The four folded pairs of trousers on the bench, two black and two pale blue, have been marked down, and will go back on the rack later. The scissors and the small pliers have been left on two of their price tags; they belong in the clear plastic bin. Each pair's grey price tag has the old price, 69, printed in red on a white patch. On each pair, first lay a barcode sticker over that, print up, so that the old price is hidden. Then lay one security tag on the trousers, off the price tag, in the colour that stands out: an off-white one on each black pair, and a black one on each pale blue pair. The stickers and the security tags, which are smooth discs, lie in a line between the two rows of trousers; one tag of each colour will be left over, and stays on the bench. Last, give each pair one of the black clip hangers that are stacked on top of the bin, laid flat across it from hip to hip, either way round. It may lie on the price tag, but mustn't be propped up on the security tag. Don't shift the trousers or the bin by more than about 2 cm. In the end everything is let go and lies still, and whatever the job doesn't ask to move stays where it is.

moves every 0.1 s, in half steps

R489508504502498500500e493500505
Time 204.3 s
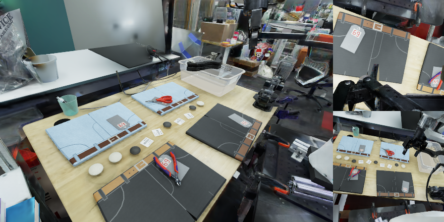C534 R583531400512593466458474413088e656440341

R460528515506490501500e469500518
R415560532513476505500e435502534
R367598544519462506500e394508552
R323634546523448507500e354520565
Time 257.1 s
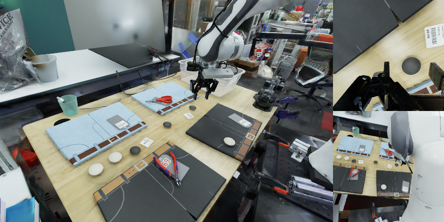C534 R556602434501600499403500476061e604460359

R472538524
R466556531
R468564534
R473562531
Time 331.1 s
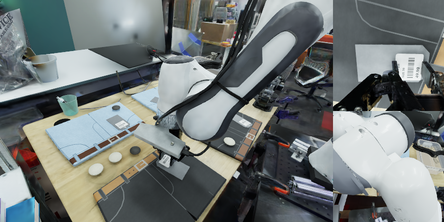C534 R513615344500600499415501552039e593467321

hold
R502496498
R504496499
R504496499
R504496499
R504496499
R504498499
R504498499
R504498499
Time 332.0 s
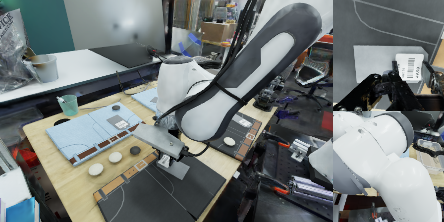C534 R513615344500600499415501552039e593468321

R504498499500500500525
R504496499500500500525
R504496499500500500525
R504496499500500500518
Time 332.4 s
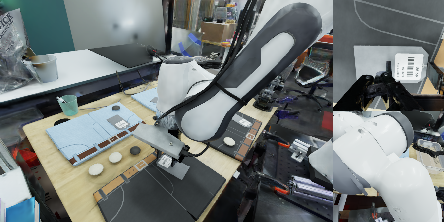C534 R513615344500600499415501552055e593468321

R504496499500500500508
R504498499
R504498499
hold
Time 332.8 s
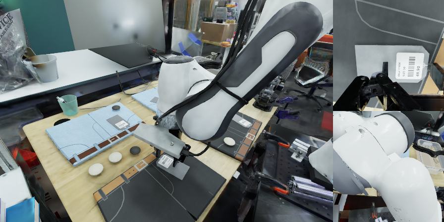C534 R513615344500600499415501552064e593467322

hold
hold
hold
hold
R495474503
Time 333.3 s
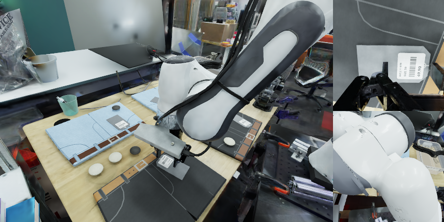C534 R514615344500600499415501552064e594467321

R491446504
R472428506
R457420511
R435438516
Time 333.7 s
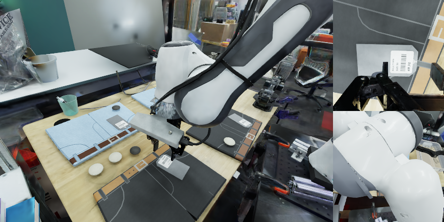C534 R510605344499600497414501551064e596464322

R419462523
R406486526505502497500
R398504532507502495500
R421518531509504496500
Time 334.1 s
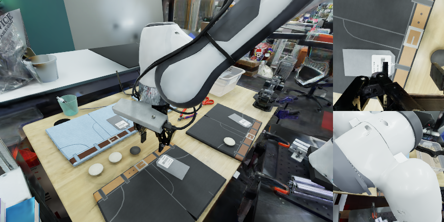C534 R499599345499600496414501551064e595465323

R424524530509504496500
R428526527509504496500
R427522523507504495500
R440520521507504495500
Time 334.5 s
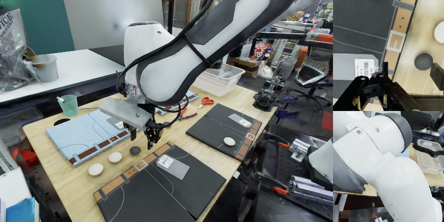C534 R491599347499600497414501551064e590471323

R447520519507504497500
R453520518505504497500
R457520517505504497500
R460518515505504497500
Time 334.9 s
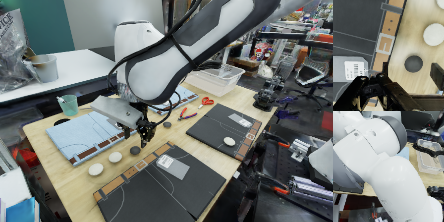C534 R486599349499600497414500551064e587474324

R462520514505504497500
R464520512505504497500
R465520511505504497500
R467520511505504497500
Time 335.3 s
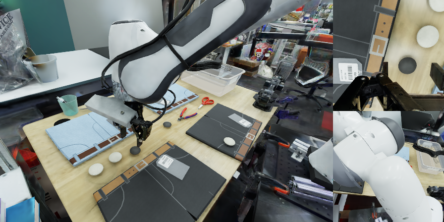C534 R483599349499600498414500550064e586476324

R473520510505504497500
R479520512505504497500
R483520511505504497500
R486518509505504497500
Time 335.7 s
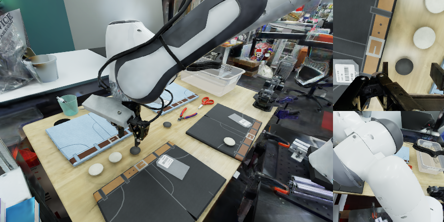C534 R481599349499600498413500550064e585478324

R488518510505504497500
R488518508503504497500
R490518508
R492512506
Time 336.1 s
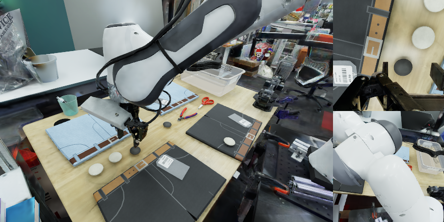C534 R480601350500600499414501551064e583480325

R495506505
hold
R498498498
R501496496
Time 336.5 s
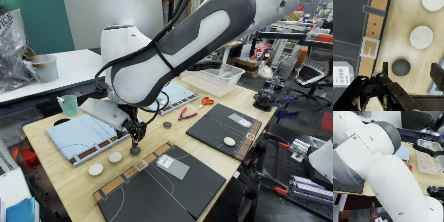C534 R479602351500600499414501552064e582481325

R502498498
R504498499
R504498499
R504498499
R504498499
R504498499
R504498499
R487512495500494500500
R471524491500490500500
R453540489500484500500
R440552493502478500500
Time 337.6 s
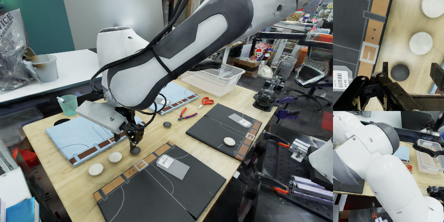C534 R477604348501600499413501549064e581483326

R449546499502482500500
R454550502502484500500
R458548503500486500500
R461546501500486500500
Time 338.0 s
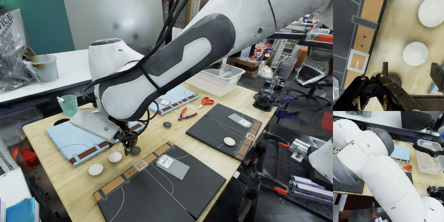C534 R472610348501600500411501545064e578491326

R467536501500488502500
R475534503500490502500
R479532501500492502500
R482530500500492502500
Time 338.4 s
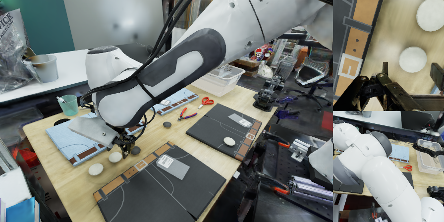C534 R471614348501600500410501543064e576495327

R484528500500492502500
R484528500498494502500
R484528500498494502500
R484526500498494502500
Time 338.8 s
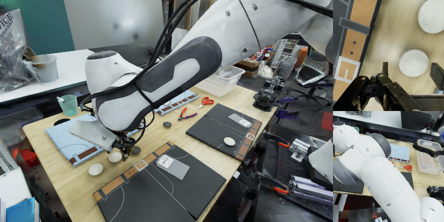C534 R470617348502600500410501543064e575498328

R485520501500494502500
R486516499499494504500
R486512499499494504500
R486508499499494504500
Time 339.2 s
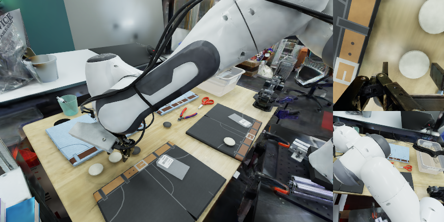C534 R470618348502600500410502543064e575499328

R486508499499494504500
R486508499499494504500
R488510499499494504500
R490508500
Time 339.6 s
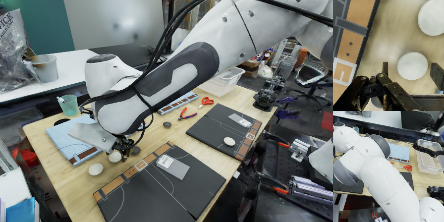C534 R469619348501600501409501541064e574500328

R492506500
R494502499
R497500497
hold
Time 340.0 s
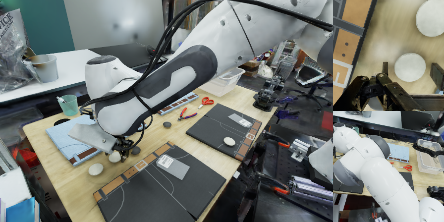C534 R468620348500600500408500540064e574501328

hold
hold
hold
hold
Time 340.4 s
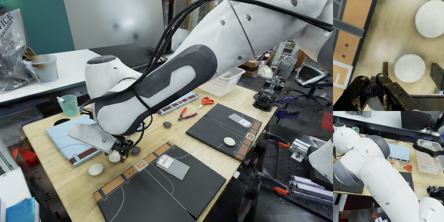C534 R468619348500600500408500540064e574501328

R502500500500502498460
R502500500500502498460
R502500500500502498460
R502500500500502498460
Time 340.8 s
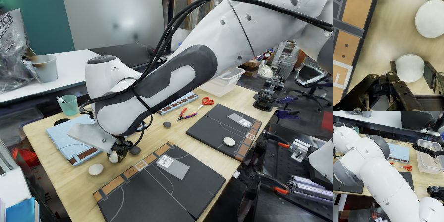C534 R468619348500600500408500540043e574501328

R502500500500502498460
R502500500500502498460
R502500500500502498460
hold
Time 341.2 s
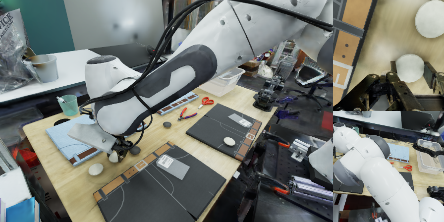C534 R468619348500600500408500540043e574501328

hold
hold
hold
R504472501
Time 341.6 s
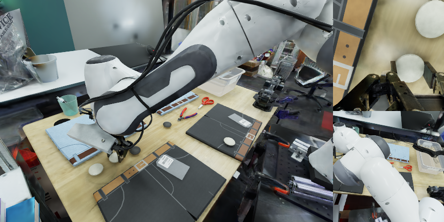C534 R468619348501600499409501541043e574500328

R508444500
R525424497
R545408492500498500490
R575420484
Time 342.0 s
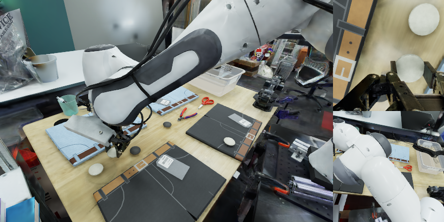C534 R467613348499600499409500541043e575497328

R603436480500494498490
R620458478502492498490
R628472478502488500490
R632480480504488501490
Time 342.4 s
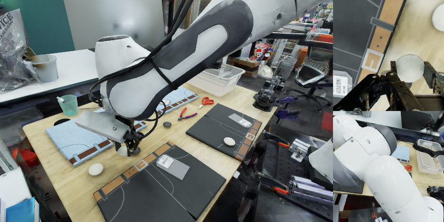C534 R479607344501600498409501541043e582483324

R633480481504488501490
R631478482504486501490
R631476482502486502490
R631476482502486502490
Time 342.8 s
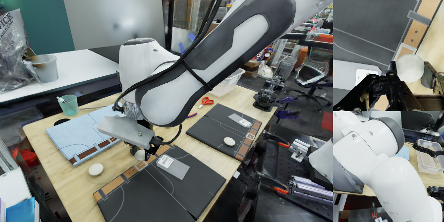C534 R494607340501600498408502539043e589473321

R631476482502486502490
R629476482503486503490
R629476482503486503490
R628476480503484503490
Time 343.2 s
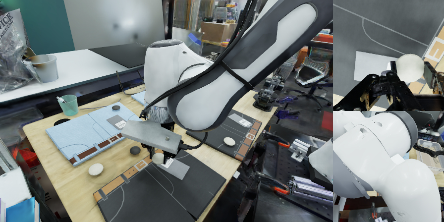C534 R508606337502600499407502537043e596465321

R628476480502484502490
R628476480501486504490
R627476482501486504490
R627480482501486504490
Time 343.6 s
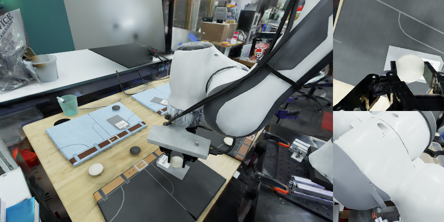C534 R523605334502600499406502534043e604458321

R626482479501486504490
R596484485501488504490
R583498486501490504490
R570510489501492504490
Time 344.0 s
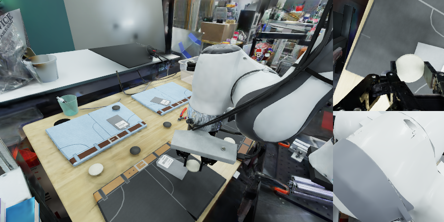C534 R533605332502600499405502531043e610454322

R566518490501492504490
R554514490499494504490
R540516488499494504490
R529518490499494504490
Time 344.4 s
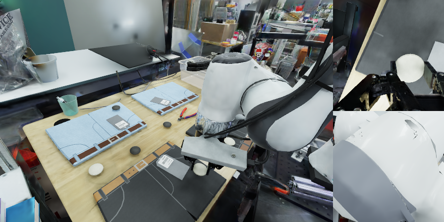C534 R540608331502600500405502531043e610453322

R522520495499494506490
R521522499499494504490
R520524502499492504490
R518522504499492504490
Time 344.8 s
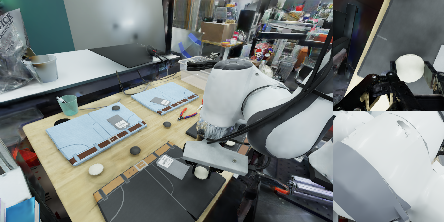C534 R541612330502600499405502532043e608455321

R516520504501492504490
R514518503501492504490
R512512501501492504490
R512506501499492504490
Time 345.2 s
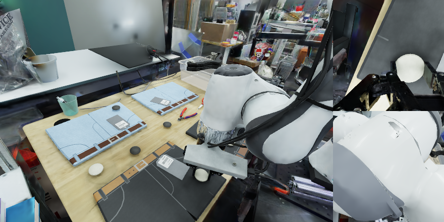C534 R541614330502600500405502532043e606456321

R510502500499492504490
R508500502499492504490
R508498502501492504490
R508498502501492504490
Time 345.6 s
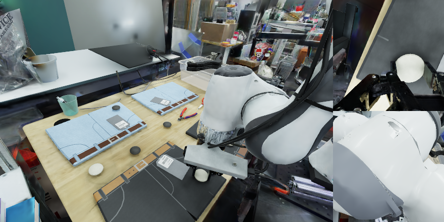C534 R541614331502600500405502530043e606456321

R510500500501494504490
R512500501
R510498500
R506496501
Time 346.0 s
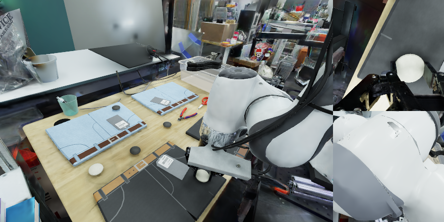C534 R542615331500600500404500528043e606456320

R502494500
R500494498
R500494498
R500494498
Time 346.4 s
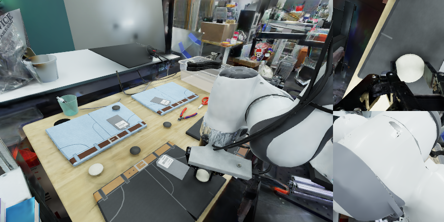C534 R542615331500600500404500528043e606456321

R500496498
hold
hold
hold
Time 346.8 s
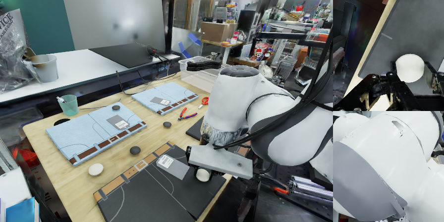C534 R542614331500600500404500528043e607455321

hold
R502502500498500498518
R500502500498500498518
R500502500498500498518
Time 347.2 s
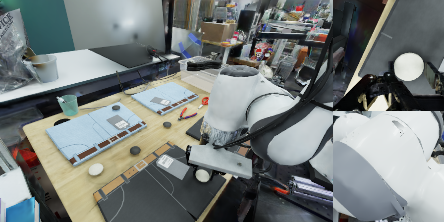C534 R542614331500600500404500528049e607455321

R500500498500500498512
hold
hold
hold
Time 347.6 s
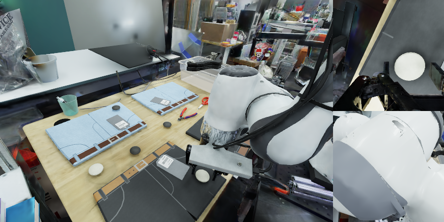C534 R543614331500600500404500529061e607455321

hold
hold
hold
hold
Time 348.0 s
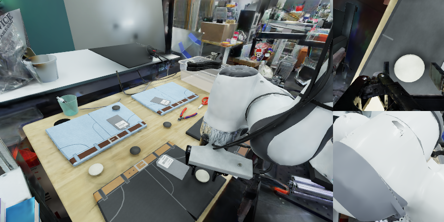C534 R543614330500600499404501528061e607455321

R499500504
R498474508
R495446511
R484428525
